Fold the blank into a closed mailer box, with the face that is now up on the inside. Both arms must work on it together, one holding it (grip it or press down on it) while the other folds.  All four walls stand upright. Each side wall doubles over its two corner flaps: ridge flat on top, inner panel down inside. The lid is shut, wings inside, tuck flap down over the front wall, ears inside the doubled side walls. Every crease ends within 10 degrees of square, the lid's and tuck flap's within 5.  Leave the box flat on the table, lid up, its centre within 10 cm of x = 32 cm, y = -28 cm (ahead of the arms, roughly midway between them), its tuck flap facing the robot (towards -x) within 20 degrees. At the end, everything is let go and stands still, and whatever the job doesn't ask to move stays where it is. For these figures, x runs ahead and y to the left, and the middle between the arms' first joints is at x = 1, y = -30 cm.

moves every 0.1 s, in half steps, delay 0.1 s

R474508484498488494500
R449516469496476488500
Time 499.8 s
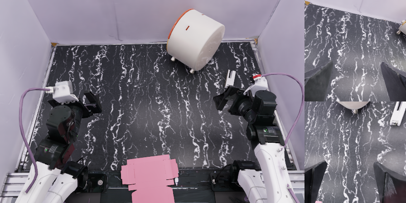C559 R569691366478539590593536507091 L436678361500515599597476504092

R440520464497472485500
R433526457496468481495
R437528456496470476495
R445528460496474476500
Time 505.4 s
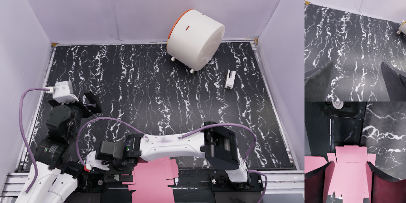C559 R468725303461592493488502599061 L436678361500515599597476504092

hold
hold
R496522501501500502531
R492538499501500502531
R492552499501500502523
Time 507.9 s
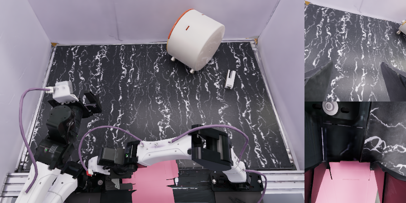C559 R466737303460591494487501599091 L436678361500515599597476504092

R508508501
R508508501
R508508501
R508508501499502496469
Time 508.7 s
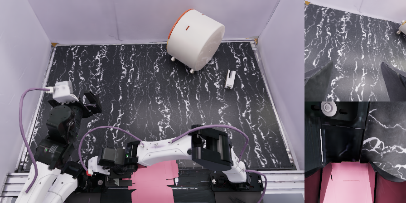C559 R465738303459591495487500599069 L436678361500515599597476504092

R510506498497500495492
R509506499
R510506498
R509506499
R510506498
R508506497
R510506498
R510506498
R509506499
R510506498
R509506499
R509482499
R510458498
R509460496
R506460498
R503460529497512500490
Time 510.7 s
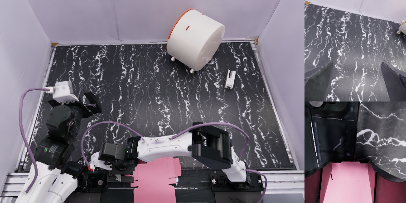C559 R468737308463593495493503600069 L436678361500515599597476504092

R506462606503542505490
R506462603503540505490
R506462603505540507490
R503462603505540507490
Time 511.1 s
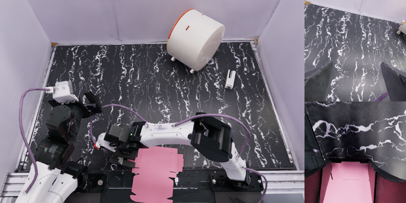C559 R472737323464593501511504599069 L436678361500515599597476504092

R504462607507542507490
R502462608507542507490
R500462605507540507490
R502464608507540507490
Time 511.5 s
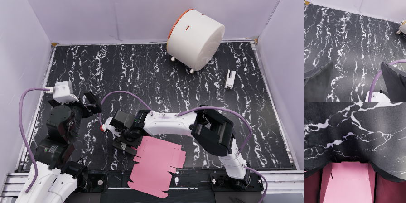C559 R475737336465593507529503596069 L436678361500515599597476504092

R508466609506542505490
R509466604506540505490
R510464605508542504490
R514464607508542504490
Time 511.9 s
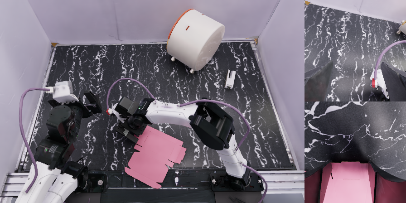C559 R479737349467593513545503589069 L436678361500515599597476504092

R512464601508540504490
R517464605508542504490
R521466607508544504490
R520466598508540504490
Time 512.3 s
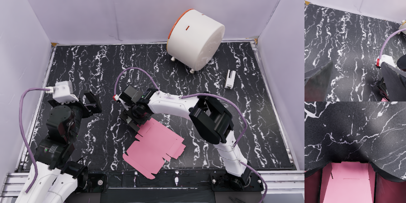C559 R482737362470593519560503580069 L436678361500515599597476504092

R524466600509542503490
R528464603509544503490
R522464594509542503490
R528464600509544503490
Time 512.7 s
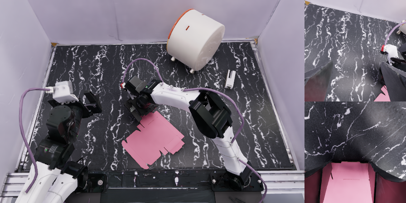C559 R487737373474593524573502568069 L436678361500515599597476504092

R532464602509546503490
R530464591508540501490
R535464595508544501490
R540464596508546501490
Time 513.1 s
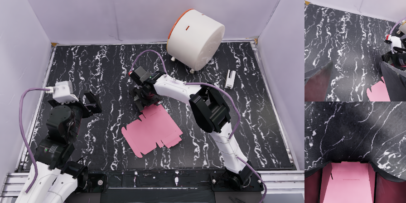C559 R491737385479593529584502554069 L436678361500515599597476504092

R533464582508540501490
R527446557521530505490
R518426526532520512490
R514386500545512515490
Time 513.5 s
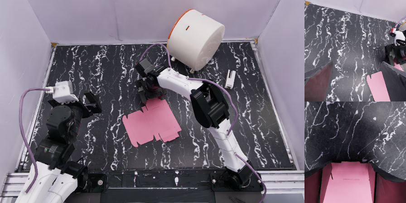C559 R496737394484593533591502541069 L436678361500515599597476504092

R516346484553510519490
R492348503548508520490
R488336496554506525490
R499344484554508525490
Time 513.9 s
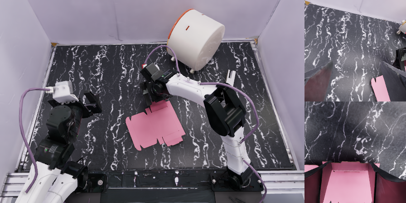C559 R501726387481587545592499540069 L436678361500515599597476504092

R524364447552508522490
R527358434556508524490
R520364442549510524490
R519382450538512522490
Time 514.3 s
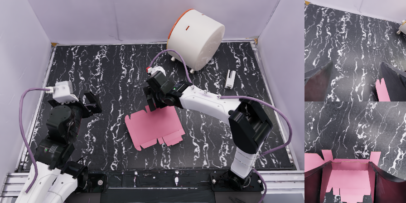C559 R505714375475577559591498542069 L436678361500515599597476504092

R511412480526512516490
R509442499518512512490
R505460511513512508490
R505466514512512506490
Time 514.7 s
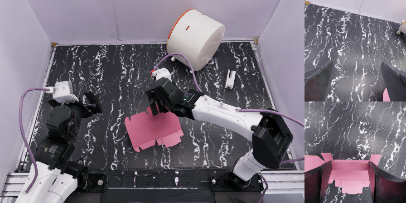C559 R506705369472570566591499541069 L436678361500515599597476504092

R491472540500510503490
R481484564487510499490
R478486566486508498490
R476502573478506496490
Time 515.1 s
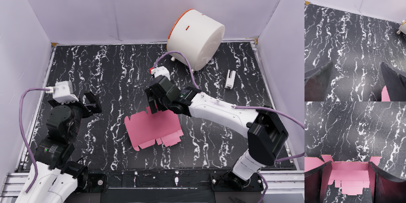C559 R505706373474572564592498539069 L436678361500515599597476504092

R480514563473502492490
R475510559474500494490
R478524559470500492490
R485534552466498490490
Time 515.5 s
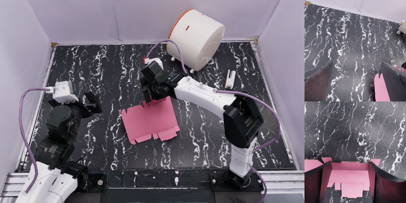C559 R501711383480581555593499536069 L436678361500515599597476504092

R488528545470498492490
R493538542473498492490
R498544533474496491490
R495532531481496494490
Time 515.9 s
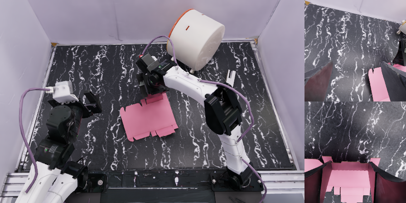C559 R498720391484589542594500535069 L436678361500515599597476504092

R495532528489496498490
R501528519494496499490
R499518520
R497516524
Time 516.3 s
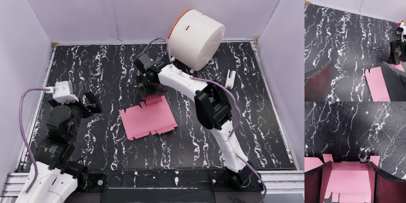C559 R497728393487593535593500535069 L436678361500515599597476504092

R497514524
R498514526
R500512524
R500510522
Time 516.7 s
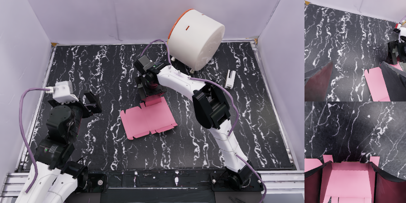C559 R496731394486593535593500536069 L436678361500515599597476504092

R503506518
R503502515
R505504514
R505508514
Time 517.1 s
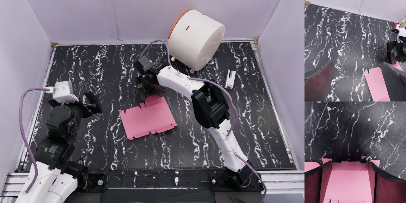C559 R496733395486592536593500536069 L436678361500515599597476504092

R503514515
R504520512
R505518511
R507512510
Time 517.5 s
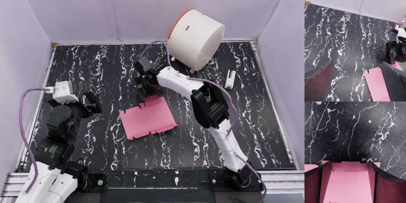C559 R495734395485592536593501536069 L436678361500515599597476504092

R505504511
R505502511
R505500511
R505500511
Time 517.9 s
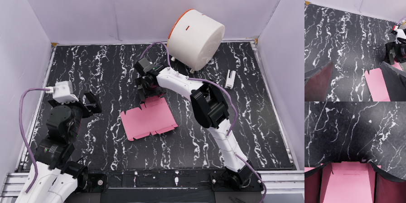C559 R495735395485592536593501536069 L436678361500515599597476504092

R505500511
R504500509
R502498506
R498496504
